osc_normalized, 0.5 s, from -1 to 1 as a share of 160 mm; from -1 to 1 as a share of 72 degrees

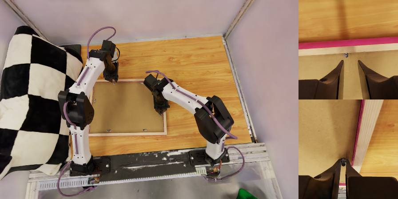R 258 -80 24, -3 0 -100, -2 -100 0, 7. L 462 172 48, 20 -2 -98, -9 -100 0, 22. Camera 59 -8 844, 32 -2 -95, -8 -100 -1

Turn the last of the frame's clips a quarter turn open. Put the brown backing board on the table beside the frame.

[0.000, 0.000, 0.000, 0.000, 0.000, 0.000, 1.00, 0.019, -0.003, -0.084, -0.001, -0.004, -0.001, 0.62]
